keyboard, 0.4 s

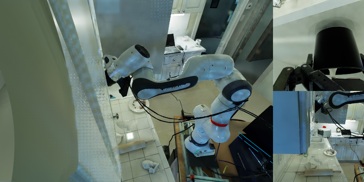R -225 465 491, -73 68 8, -13 -3 -99, 76. Camera 1012, 0 69 72, 100 0 0

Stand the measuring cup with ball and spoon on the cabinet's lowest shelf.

> a4 f7 s1 x41
